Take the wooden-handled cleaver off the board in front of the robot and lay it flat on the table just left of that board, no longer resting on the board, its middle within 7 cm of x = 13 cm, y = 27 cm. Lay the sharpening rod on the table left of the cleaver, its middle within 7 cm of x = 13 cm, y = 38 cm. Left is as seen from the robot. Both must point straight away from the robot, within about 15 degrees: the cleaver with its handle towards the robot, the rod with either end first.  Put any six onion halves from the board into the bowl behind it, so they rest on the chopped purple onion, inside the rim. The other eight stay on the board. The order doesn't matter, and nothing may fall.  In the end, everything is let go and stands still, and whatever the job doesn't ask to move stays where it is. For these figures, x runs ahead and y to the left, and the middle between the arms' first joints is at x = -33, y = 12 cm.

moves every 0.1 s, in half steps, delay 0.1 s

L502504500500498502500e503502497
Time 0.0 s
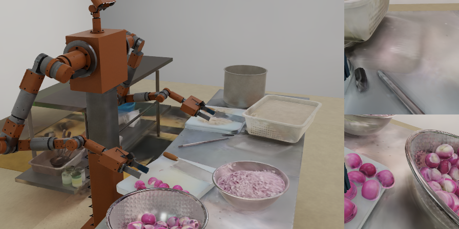C520 R472691602588534468477473406088e329676634 L556696779587539468465500406088e422688830

R503494497 L505520495500496508500e512504492
R503492495 L508536493499492516500e523508480
R501494496 L512550492497488522500e533512470
R500496498 L513558488498484528500e543512462
R501496496 L512562484497480532500e551514454
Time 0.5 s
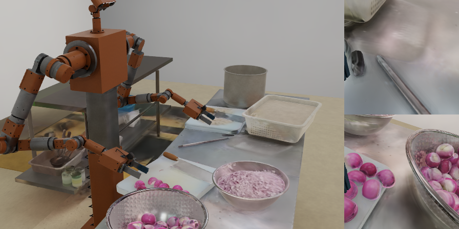C520 R472691602588534468477473406088e329676634 L557705780582551475475493403088e426689825

R500496498 L508560481497478534500e557512447
L502556480496474536500e561508444
L498548479499472534500e564504440
L494538478501472535500e565500438
L488526479501470533500e567496437
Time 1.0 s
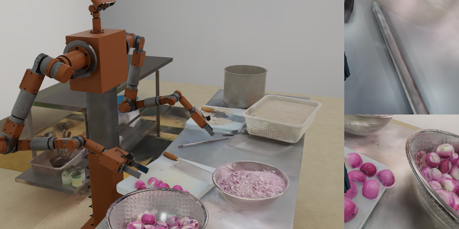C520 R472691602588534468477473406088e329676634 L556722775562578493507486401088e442691809

L486512481504470529500e564492440
L481504482506472528500e561490444
L483492482506474522500e556486449
L483486486506478518500e548486457
L486486491507482516500e540486466
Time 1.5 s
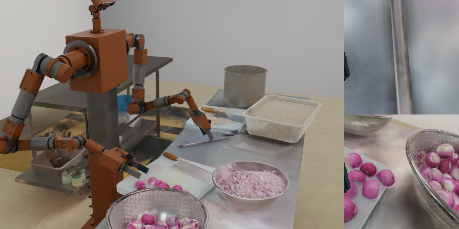C520 R472691602588534468477473406088e329676634 L550724771539591510536495407088e456689796

L491486492506486510500e532490474
L497490495505492505500e519494486
L500496500e509498496
hold
hold
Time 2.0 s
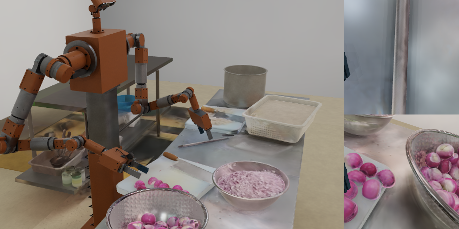C520 R472691602588534468477473406088e329676634 L548722770533593515543499410088e461687791

hold
hold
L502504502502504498466
L500506502500506500466
L499508504500506500475
L499510504502504500488
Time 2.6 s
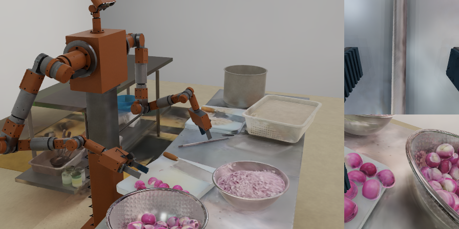C520 R472691602588534468477473406088e329676634 L548723770534593514541499409063e461687792

L499510504502504500500
L500508502500504500478
L500508502500502500479
L500508502502500500488
L500508502
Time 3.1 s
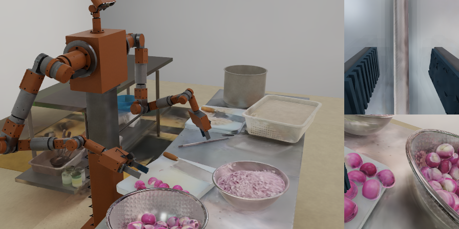C520 R472691602588534468477473406088e329676634 L548725770534593514539500408038e460688793

L500508500
L500508500
L500508502
L500510502
L500508502
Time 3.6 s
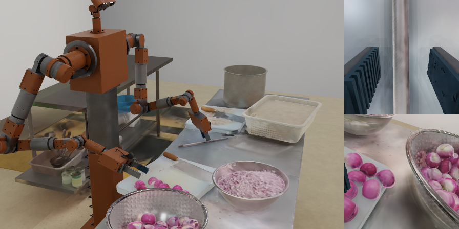C520 R472691602588534468477473406088e329676634 L548727770535593514538500408037e459688794

L500508502
L500508500
L500508502
L500508502
L500508500
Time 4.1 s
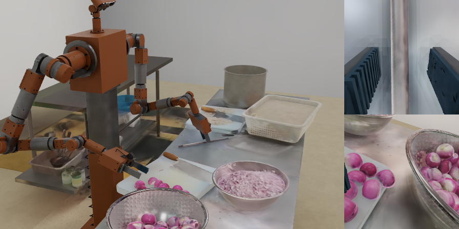C520 R472691602588534468477473406088e329676634 L549729770535593514538500408037e459688794

L498508500
L500506502
L500506502
L500508500
L500508502
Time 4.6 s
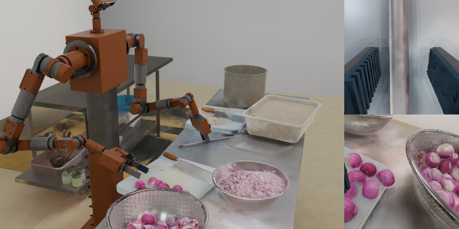C520 R472691602588534468477473406088e329676634 L548730770535593514538500408037e458688795

L500508502
L500508502
L500508500
L500508502
L500508502
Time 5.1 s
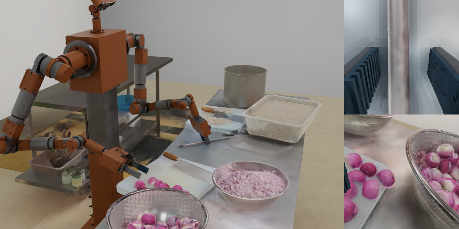C520 R472691602588534468477473406088e329676634 L548732770535593514538500408037e458689795

L500500500
L500500500
L500500500
L498498500
L498498502
hold
L500498502
L500496500
L500498500500500500463
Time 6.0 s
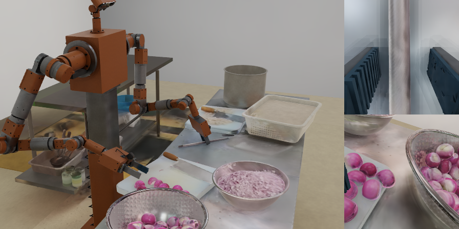C520 R472691602588534468477473406088e329676634 L548732770534593514539500408037e458689795

L500500500500500500463
L500500502500500500473
L500500502500500500484
L500500500500500500484
L500500500500500500484
L500478500
L500456502
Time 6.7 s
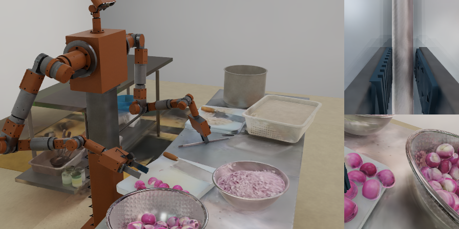C520 R472691602588534468477473406088e329676634 L547731771533593515539501408017e458688795

L502468500
L503490497
hold
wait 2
L499500487500512500490
L495502476500524500490
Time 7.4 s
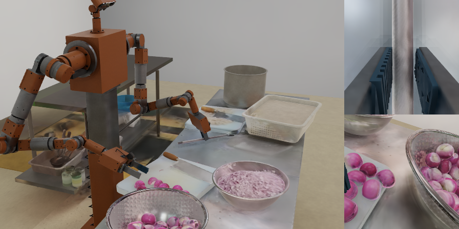C520 R472691602588534468477473406088e329676634 L547727770534593514538500407017e459688794

L495502476500522500490
L494504480500522500490
L493502474500526500490
L494500478500522500490
L494502478500522500490
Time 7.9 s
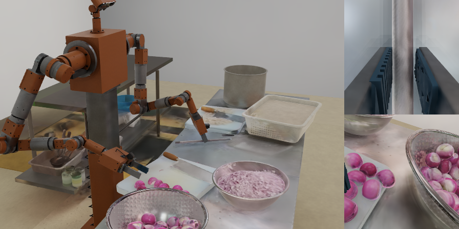C520 R472691602588534468477473406088e329676634 L546727763536593505515499401017e459689798

L493504474500526498490
L495502476500522498490
L493502478500522500490
L493502476500526500490
L494502478500522500490
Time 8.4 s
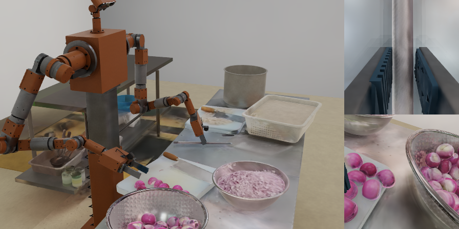C520 R472691602588534468477473406088e329676634 L544728756537593496492499400017e460689802

L494502478500522500490
L493502474500526500490
L494502478500522500490
L498512489500518500490
L500520498500520500490
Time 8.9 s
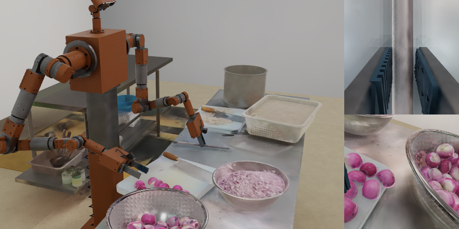C520 R472691602588534468477473406088e329676634 L543729751535593488472499404017e461689806

L500518502500512500490
L502512502
L500506502500500500516
L500502502500500500516
L500500500500500500511
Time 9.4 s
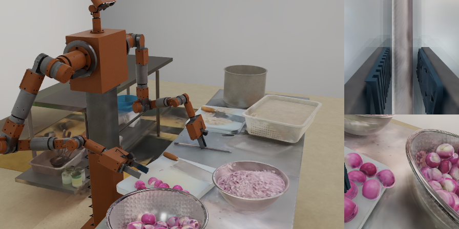C520 R472691602588534468477473406088e329676634 L543732751535593486466499406026e462689810

hold
hold
hold
L500478500500500500520
L500456500500500500520
L483442466500500500512
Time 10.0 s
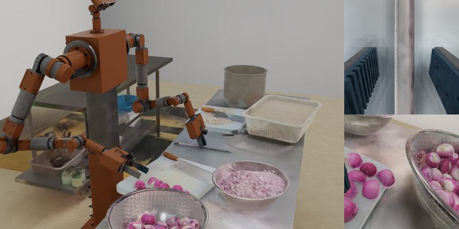C520 R472691602588534468477473406088e329676634 L543728752535593487467499406051e463689806

L463436433
L455434416
L457434417
L474462449
L494488482
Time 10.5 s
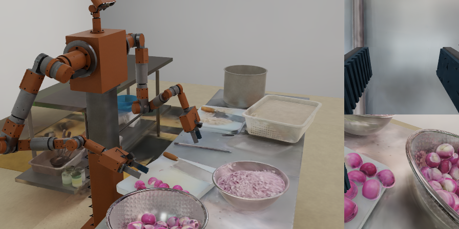C520 R472691602588534468477473406088e329676634 L533712733535593486465499406051e464687794

hold
hold
hold
L489502475500504502500e506498493
L459502415498518508500e524488476
L422504358499536512500e544476456
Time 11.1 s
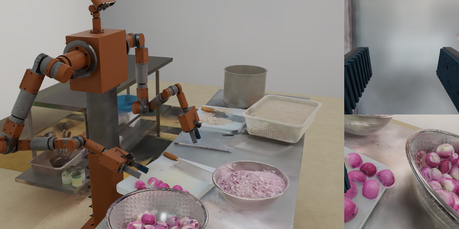C520 R472691602588534468477473406088e329676634 L531713730533593485463498407051e465686790

L395504340505544513500e557466443
L386506363512542513500e558460439
L404508405513534507500e548464447
L441506450510520502500e530476468
L481502484504508501500e511490486
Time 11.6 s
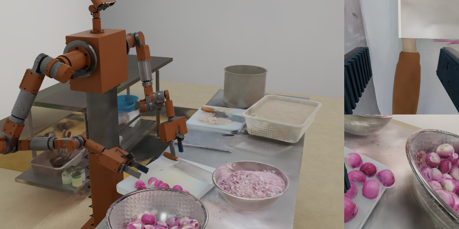C520 R472691602588534468477473406088e329676634 L503716696516597484433498426051e477679778

L499498496
hold
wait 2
L503512503500500500493
L505524505500502500493
L505528507e467514503
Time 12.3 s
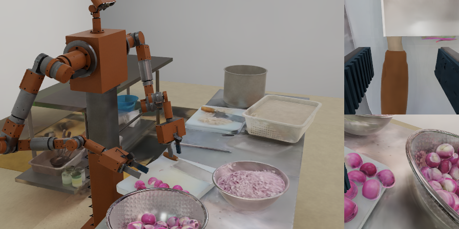C520 R472691602588534468477473406088e329676634 L504717696516597483433499426046e477678777

L503528507e457516499
L495522503
L502520500
L505524497
L508518493502502500494e472504486
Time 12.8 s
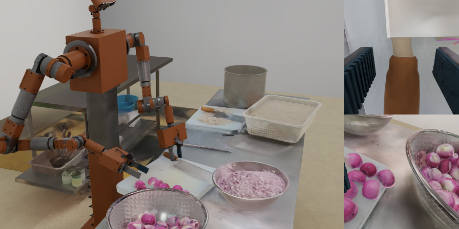C520 R472691602588534468477473406088e329676634 L505723697516597483432499426045e473680778

L510508490502502500494e470502477
L505502487500500500489
L508502491500500500491
L506500493500500500463
L505498495498500500466e486500489
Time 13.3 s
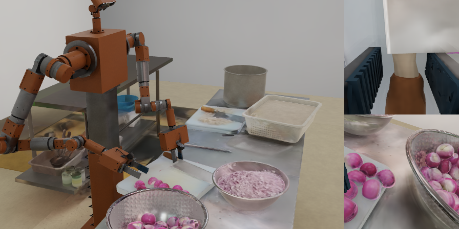C520 R472691602588534468477473406088e329676634 L508725695516598485432500427024e469680775

L505500495498500500476e484500490
L501502496500498500477
L500500498500500500477
hold
L502484498498500498490
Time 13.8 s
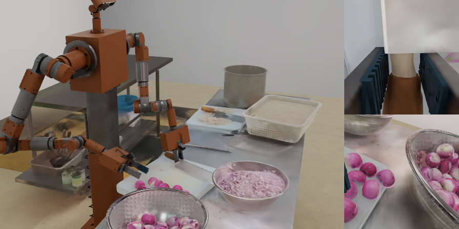C520 R472691602588534468477473406088e329676634 L509725695517597484432500427023e468680773

L500470498495500495490
L500442498493500492490
L500420500493500492490
L500448498495500497490e491496486
L501484496e488498491
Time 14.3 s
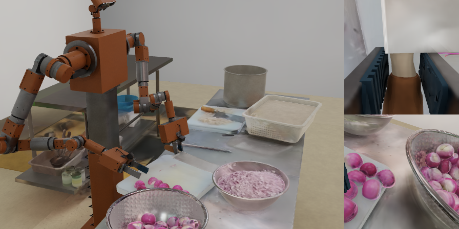C520 R472691602588534468477473406088e329676634 L509712694521596480432500427023e468680773

hold
hold
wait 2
L507510524500492500490e502508521
L521530582500476498490e509528573
L533546650498460498490e516542634
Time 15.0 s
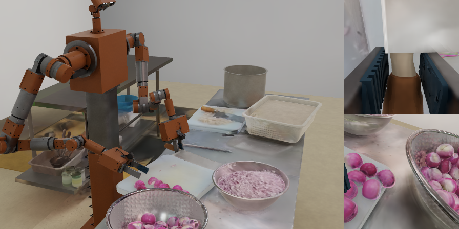C520 R472691602588534468477473406088e329676634 L510713698522595480435499424023e467681776

L532544685499454496490e517540667
L522530673499460496490e515524659
L511518617500476498490e509510608
L504506548500492498490e505502544
L500500508
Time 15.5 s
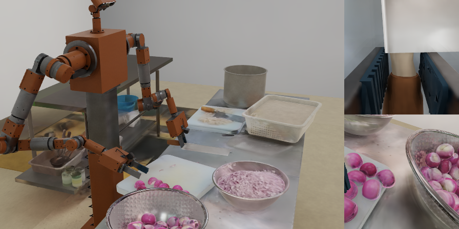C520 R472691602588534468477473406088e329676634 L516721735530595488464500407023e470688808

hold
hold
hold
L500512500502500502490
L500524500501498504490
L500530502503498505490
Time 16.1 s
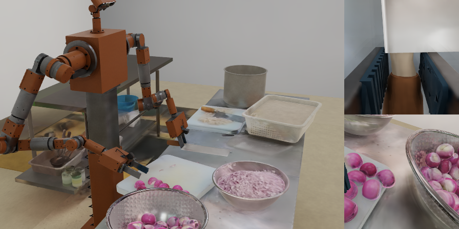C520 R472691602588534468477473406088e329676634 L515724735528595488463500407023e470688809

L500530502503500505490e479506491
L500528500501500506490e477506491
L498526500
L500518502
L500512502
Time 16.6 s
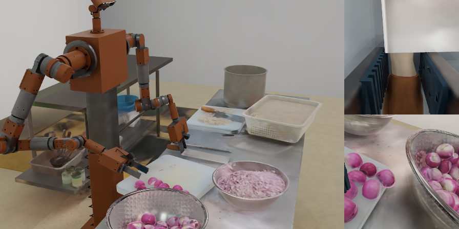C520 R472691602588534468477473406088e329676634 L515730735525596489463499407023e467689808

L500510500
L500508500e490502492
L500504500502500500522e490502492
L498502500502500500522
L500500500500500500518
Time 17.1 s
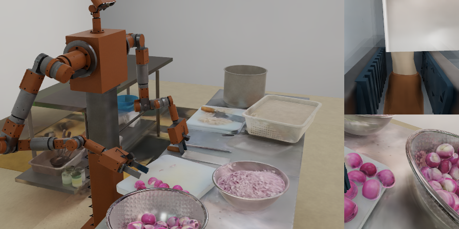C520 R472691602588534468477473406088e329676634 L516732735525596490464499407039e465689808

L500500500500500500505
hold
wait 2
L493488505
L484476507
L481444510
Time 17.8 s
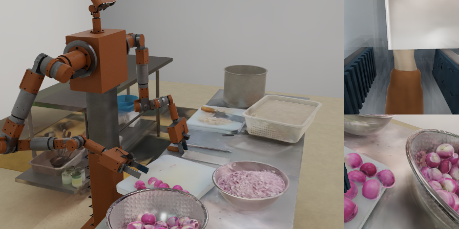C520 R472691602588534468477473406088e329676634 L515729736525596490464500407045e465689807

L480416516
L481400520498500500540
L482394527498500500540e505494460
L491438514498500500534e500498471
L498482500498500500521
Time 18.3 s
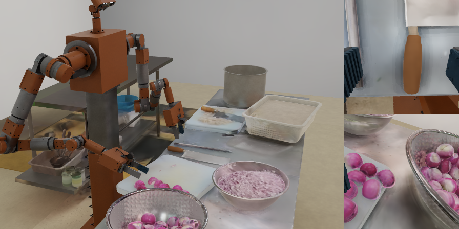C520 R472691602588534468477473406088e329676634 L510707741525596489464499407079e466688802

L500498500500500500509
hold
hold
R504502501e504502499
R507508504503500503500e511508496
R515514507509502506500e524514495
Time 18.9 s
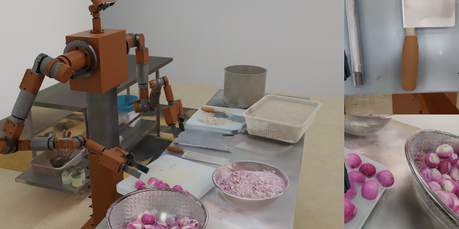C520 R473691602588535468477473406088e331677633 L510707741525596489464499407087e466688801

R524516513515502507500e534520493
R528520520517500508500e545524489
R533522526518500510500e552526487
R534526530521502515500e565528485
R537522535523502515500e573528483
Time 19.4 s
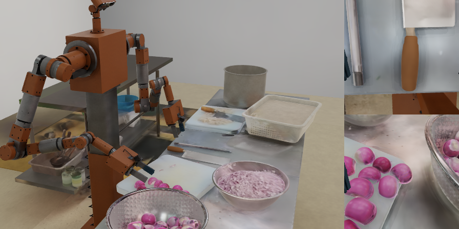C520 R479698607584547473478485404088e341681631 L510707741525596489464499407087e466688801

R537520539523502517500e580526481
R534516540522502519500e587524478
R531510544520500519500e591520479
R528506543518500520500e593516477
R520504541518502522500e597510476
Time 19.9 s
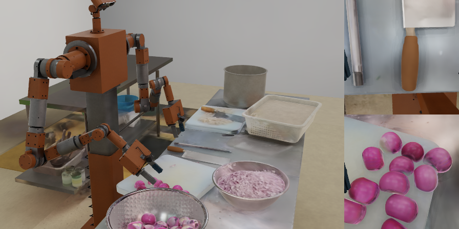C520 R487704619571569485477502403088e364688625 L510707741525596489464499407087e466688801

R514496538513502523500e597506476
R507492534511502525500e597500476
R504486529509504523500e593496477
R497484522506504522500e587490478
R492480517502504521500e580488479
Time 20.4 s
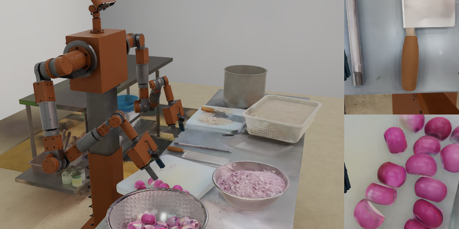C520 R487703628552585491473507404088e387688619 L510707741525596489464499407087e466688801

R491478512500504518500e574486481
R490480508501504516500e565484483
R489482504499504516500e556484488
R489482502497504512500e545486489
R493484503498502508500e532490493
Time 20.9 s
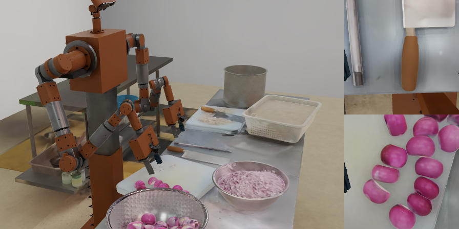C520 R483699630537592489468501405088e403685615 L510707741525596489464499407087e466688801

R496492499e517494496
Re507498497
hold
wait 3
R503510505502508502500e502502509
R511540517505524505500e503508525
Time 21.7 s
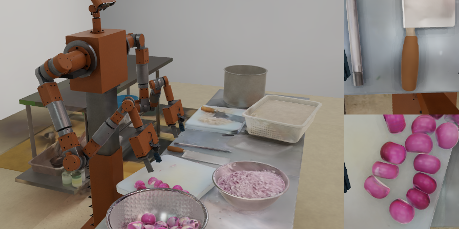C520 R482699630535593488466501406088e406684617 L510707741525596489464499407087e466688801

R516570530507538508500e501512543
R513584536504544509500e499514551
R506578536503538507500e498512549
R502552527501524504500e497508534
R499522514500508502500e499504514
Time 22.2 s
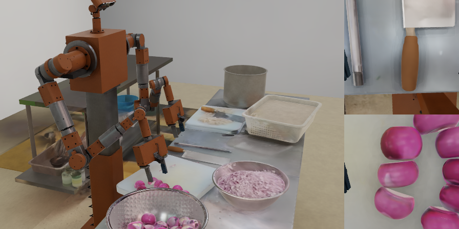C520 R485715637524595481438500422088e406686625 L510707741525596489464499407087e466688801

R499504504
hold
hold
hold
R502504500500502502477
R502508500502502502477
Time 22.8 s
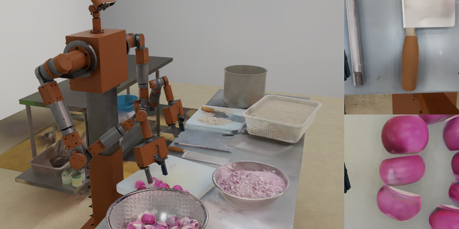C520 R485717638523595481436500423084e406687626 L510707741525596489464499407087e466688801

R502508500502500500486
R502506498500500500495
R502506498
R502508500
R500508500
